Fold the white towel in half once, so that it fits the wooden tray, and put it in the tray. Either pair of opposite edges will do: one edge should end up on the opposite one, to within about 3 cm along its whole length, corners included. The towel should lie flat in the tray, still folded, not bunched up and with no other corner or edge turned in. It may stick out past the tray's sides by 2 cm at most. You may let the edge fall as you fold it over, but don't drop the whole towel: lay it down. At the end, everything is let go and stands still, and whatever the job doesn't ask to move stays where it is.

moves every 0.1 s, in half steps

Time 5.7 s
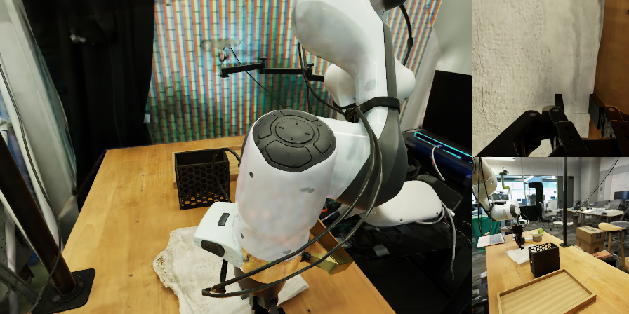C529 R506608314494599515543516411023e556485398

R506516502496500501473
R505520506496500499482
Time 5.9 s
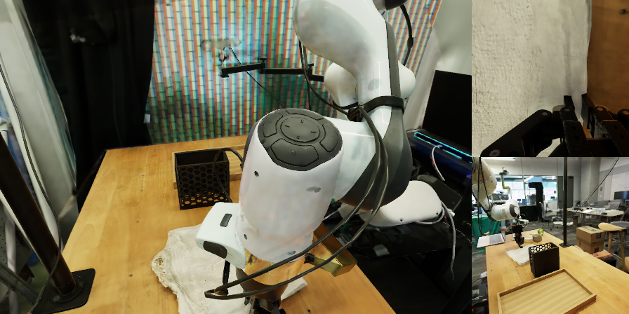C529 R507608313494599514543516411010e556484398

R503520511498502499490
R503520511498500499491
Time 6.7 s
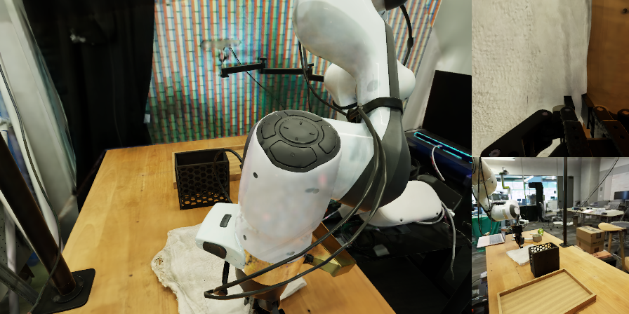C529 R507608313494599514543516411010e556484398

R502420501
R500384500
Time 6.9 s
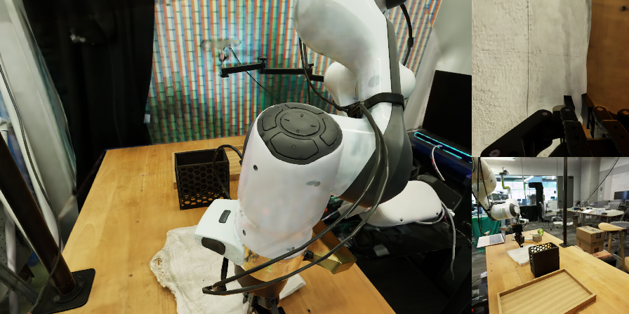C529 R506607313493599514543516411010e556484399

R502356507495500496491
R507342512492498493491
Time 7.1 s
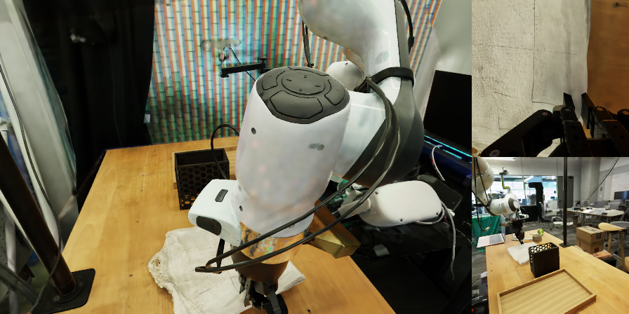C529 R505596312492599514542516410010e559480401

R499354537484498489491
R490370560479496485491
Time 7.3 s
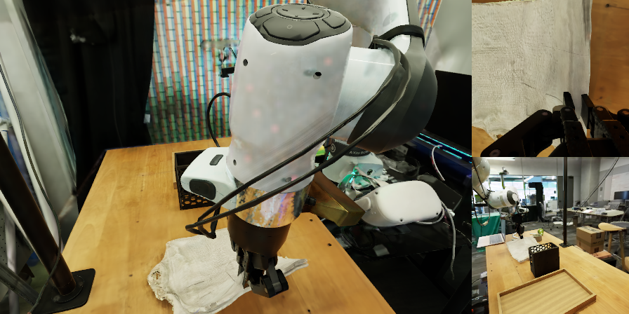C529 R503585313494599510541512410010e562476405

R479422592470496481491
R474468615465496479491
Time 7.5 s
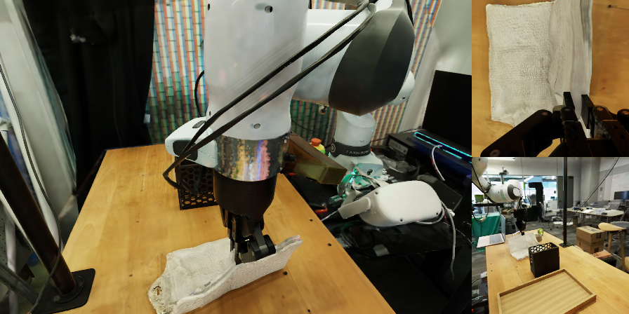C529 R500579318499600504542504409010e563472411

R472514623460496480491
R474544622460496482491
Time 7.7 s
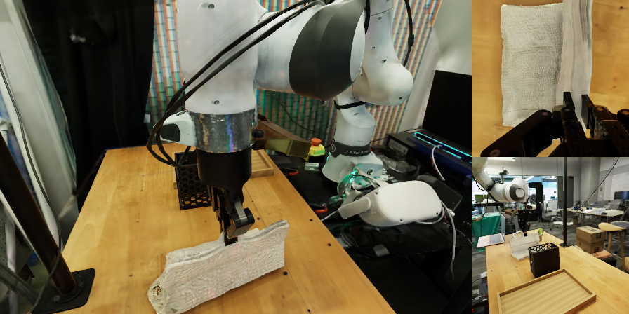C529 R496581327505600494542493409010e564469416

R478562615460496486491
R479568604462496489491
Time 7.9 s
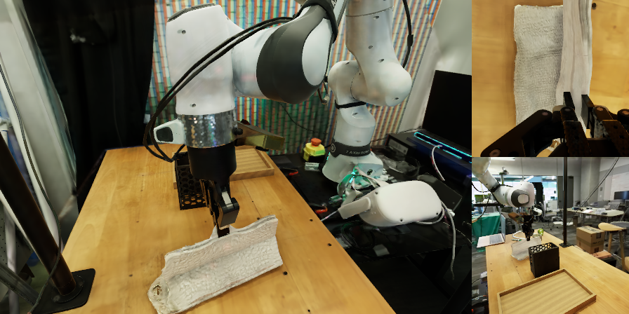C529 R493587335510598485541482411009e563468420

R483562591469498493491
R485552579476498495491
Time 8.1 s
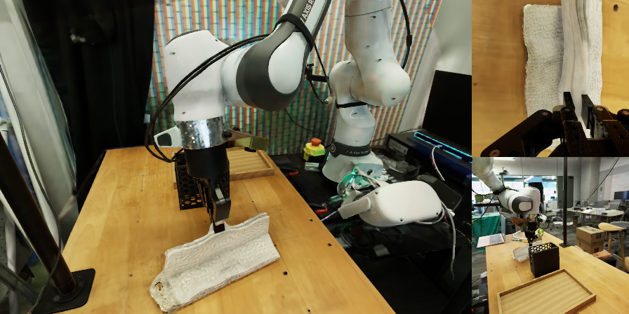C529 R491592343513597478540475412009e561468423

R488538561484498499491
R492534548489496501491
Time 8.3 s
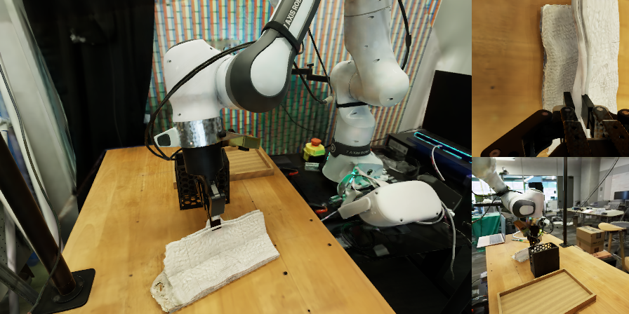C529 R489595348514596475540472413009e560468424

R500524527493496502491
R503514511495496503491
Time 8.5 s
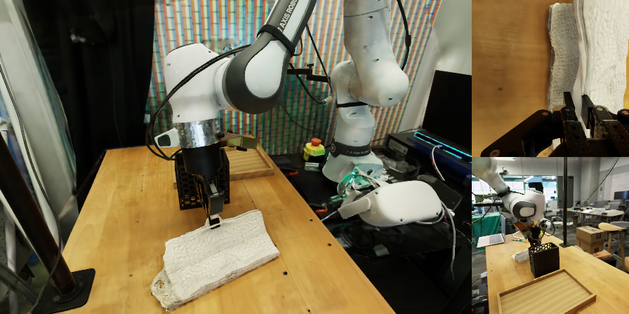C529 R488596350514596475540471413009e560468425

R507512506495498503539
R507510506495498503539
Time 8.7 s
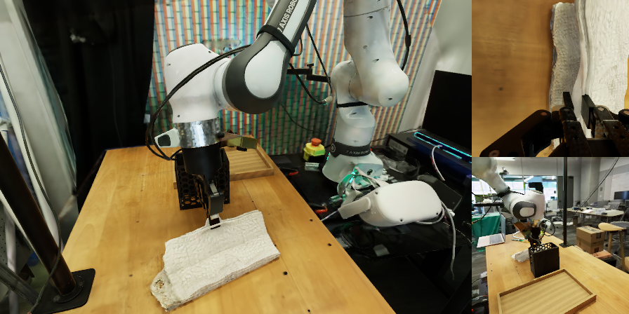C529 R488596350514596475540471413016e560468425

R509488505495498503537
R510460501495498503528
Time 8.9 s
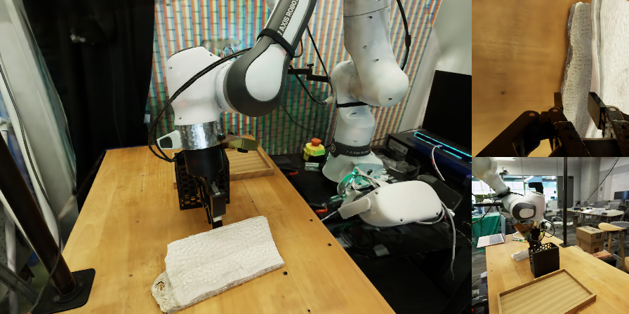C529 R489597351514596475540471413034e560468425

R514420496495498503519
R519386493495498503510
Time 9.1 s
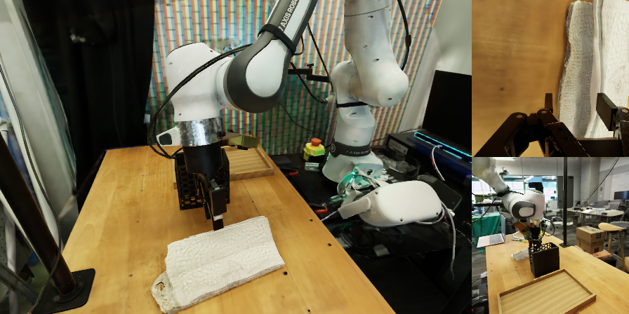C529 R488594350513596474541471413048e562467425

R524378497
R523384499
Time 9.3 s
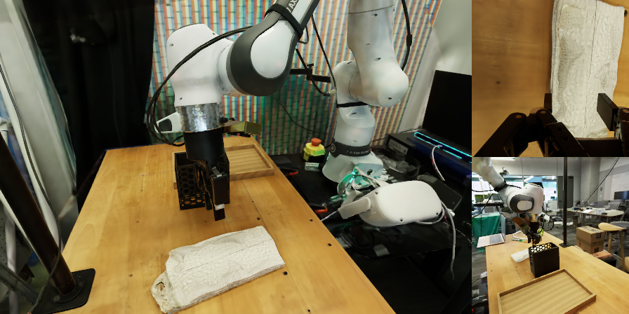C529 R489588349513596474542471414049e565466426

R519418499
R515450500
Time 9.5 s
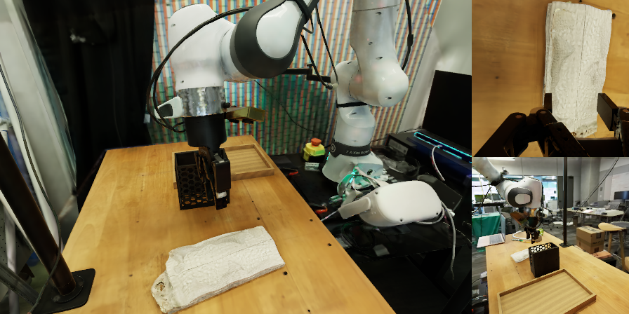C529 R490581349512596473543471414049e570464428

R513474500
R510484501
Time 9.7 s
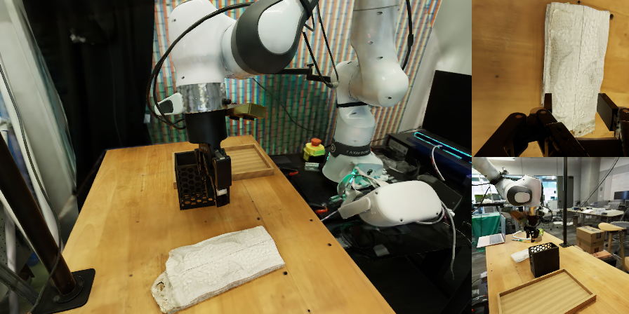C529 R490580349512596473543471414049e571463428

R511486499
R508486500
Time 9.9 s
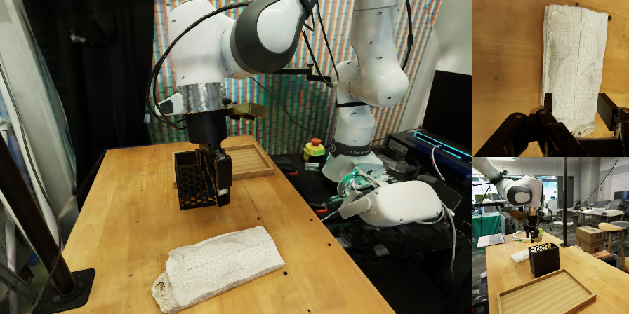C529 R491579349513595473542470414049e571463428

R506486500
R504488499
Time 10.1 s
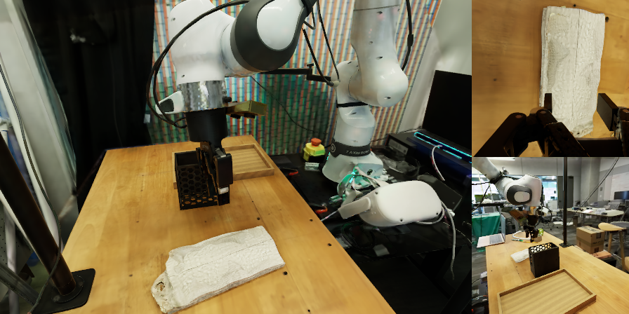C529 R491579349513595473542470414049e571463428

R502492501
hold
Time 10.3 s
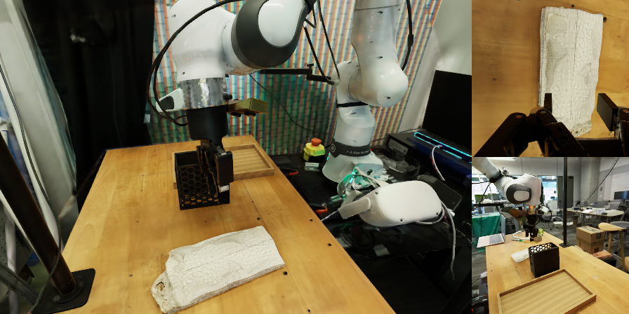C529 R491577349513595473542470414049e572463428

hold
R499504502
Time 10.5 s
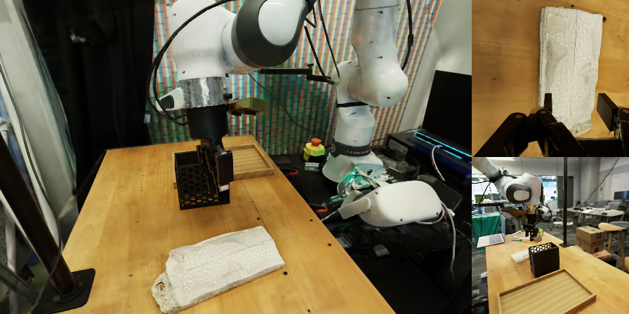C529 R492578350513595473541470414049e572463428

R499504502
R500504500
R500504500
R500504500
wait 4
R499524496
R498548493
R497584489
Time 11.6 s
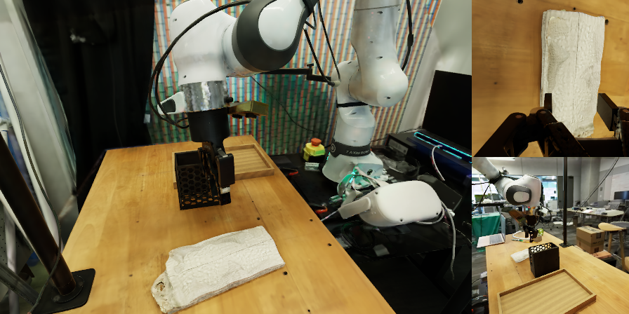C529 R492580350514595473541470414049e571463428

R495612482
R496618480
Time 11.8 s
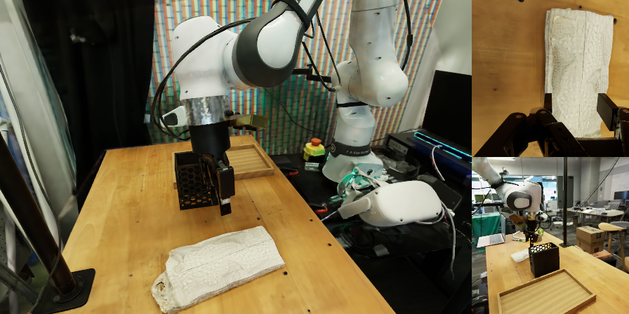C529 R493587350514595473540469414049e567465427

R495614482
R492596485
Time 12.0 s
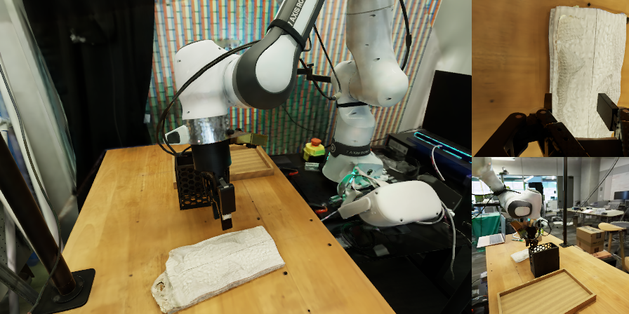C529 R493596349515595473539469413049e563467425

R491582489501496504500
R490562491501496504500
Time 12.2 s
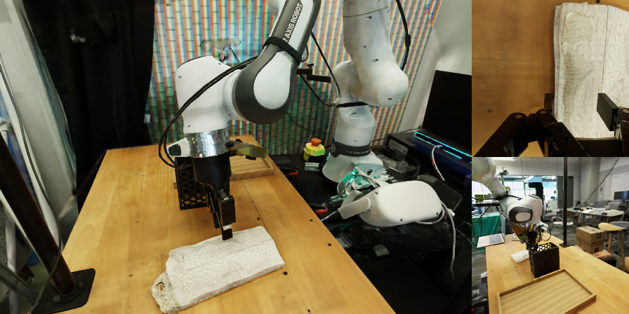C529 R493600348515595472538469413049e560469425

R490546493500494506500
R489536495500494506500
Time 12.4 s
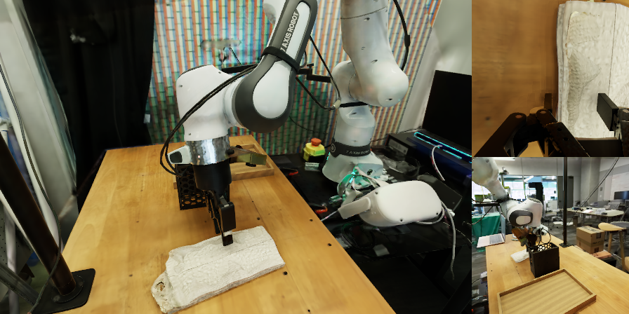C529 R493605348515595472538468413049e557470424

R487530496500494506500
R489530497502494507500
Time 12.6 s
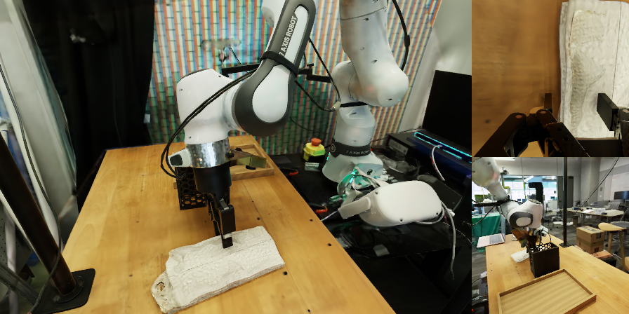C529 R493606348515595472538468413049e556471423

R489530497502492507500
R489526497502492507460
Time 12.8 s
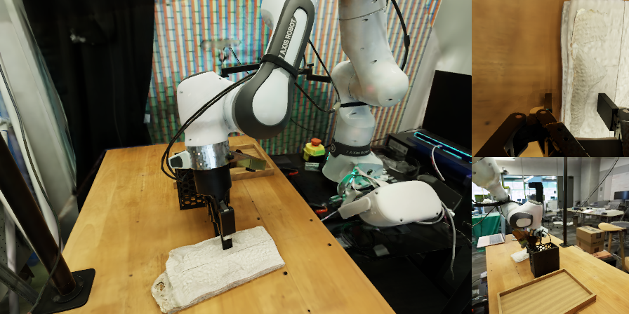C529 R493607348515595472538468413047e556471423

R489522497502492507460
R490520497501494504460
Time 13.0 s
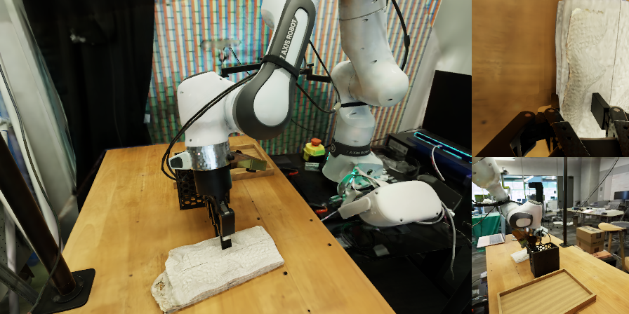C529 R493607347514595472538468413031e556471423

R489522503503494505465
R493526504503494503474
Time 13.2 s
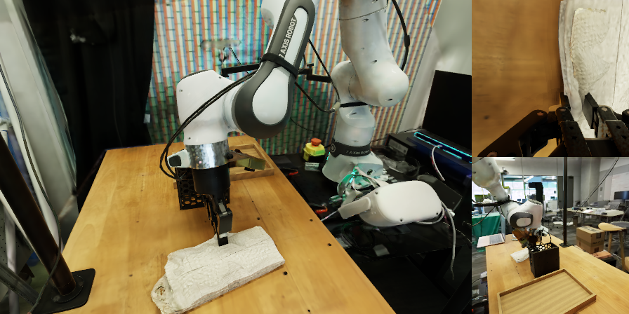C529 R492606347514595472538469413013e556471423

R498528501501494502483
R500528500501492502490
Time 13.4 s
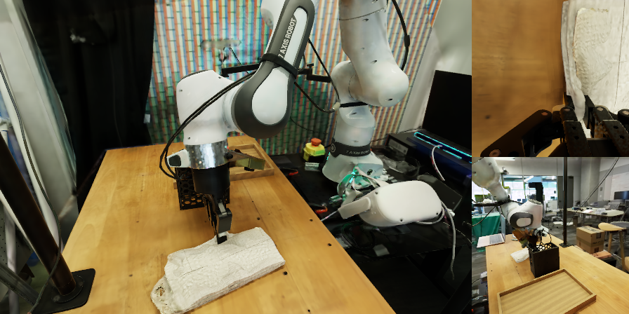C529 R492606347514595472538469413010e556471423

R498526499501492502490
R500524500501494502490
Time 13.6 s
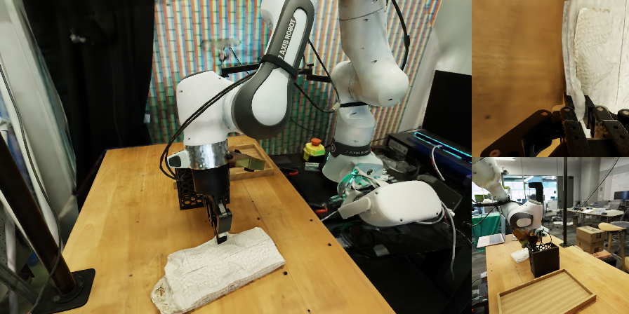C529 R492607347513595472539469413010e556471423

R500524500501494502490
R500524500501494502490
R500524500
R501496496
R502466494
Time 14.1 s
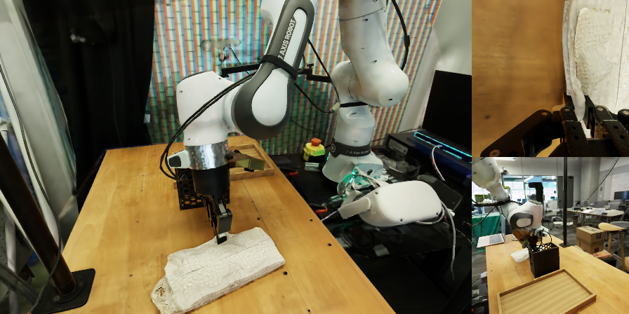C529 R492607347513595472539469414010e556471423

R505428491
R506392487
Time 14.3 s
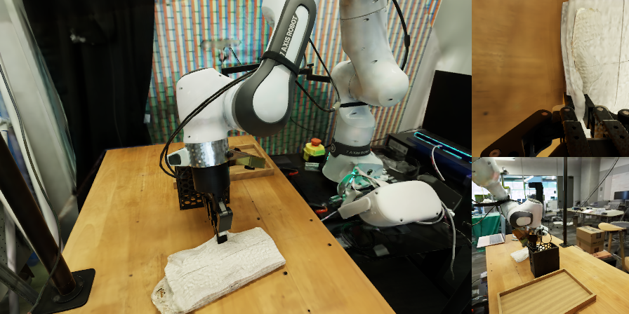C529 R492604347514595472540469414010e557470423

R505376489
R505374489
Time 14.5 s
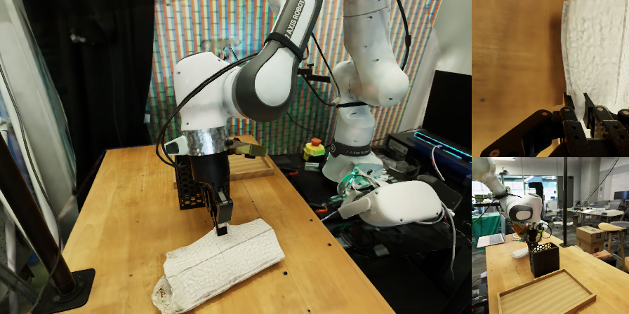C529 R492596346514595472541469415010e561468424

R506406493
R507440498
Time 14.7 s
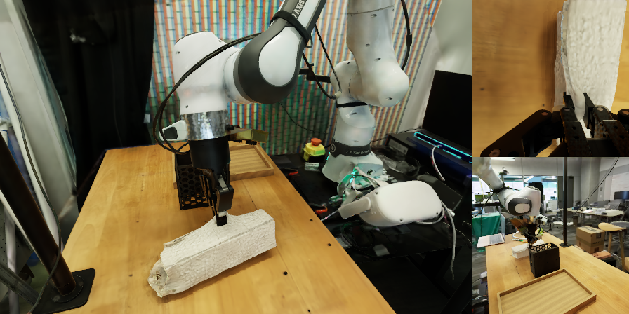C529 R492590345513595472542469415010e565466425

R505468497
R504484499
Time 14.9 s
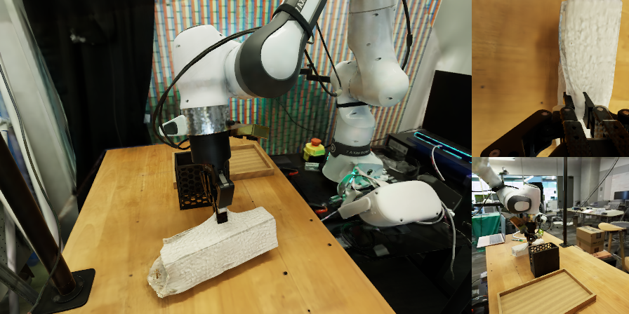C529 R492588345513595472542469415010e566465426

R504488499
R502488499
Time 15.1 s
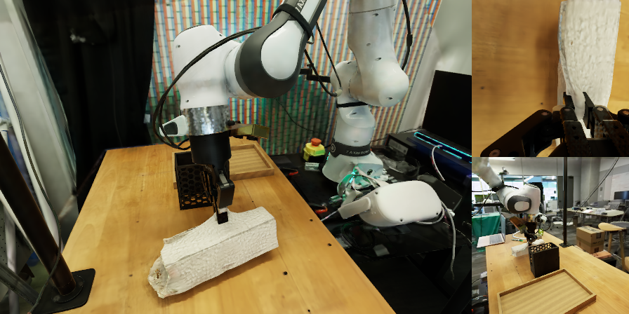C529 R493588346513595472542469415010e566465426

R502488499
R501488498
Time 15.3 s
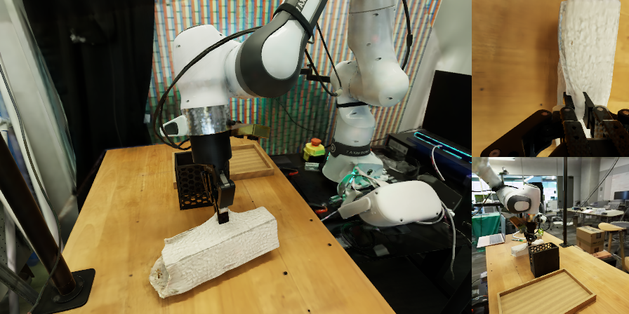C529 R493588345513595472541469414010e566465426

R498488499
R498492499
